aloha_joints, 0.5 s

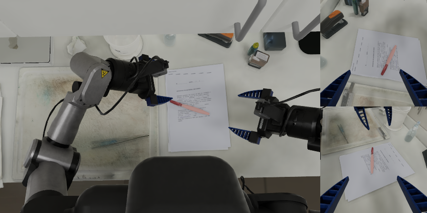R joints 16 -84 9 -112 47 -42 -2, 279 -240 157, 27 74 -62, 94 -33 2, 102. L joints -33 22 -17 -91 -114 -81 -42, 385 -17 126, 3 -72 -69, -98 -17 13, 102. Camera 129 4 1120, 18 0 -98, -2 -100 0
[-0.577, 0.383, -0.297, -1.590, -1.987, -1.409, -0.740, 1.00, 0.272, -1.470, 0.165, -1.963, 0.822, -0.727, -0.043, 1.00]

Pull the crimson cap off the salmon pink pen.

[-0.879, 0.320, -0.735, -1.414, -2.071, -1.422, -0.709, 1.00, 0.272, -1.470, 0.165, -1.963, 0.822, -0.727, -0.043, 1.00]
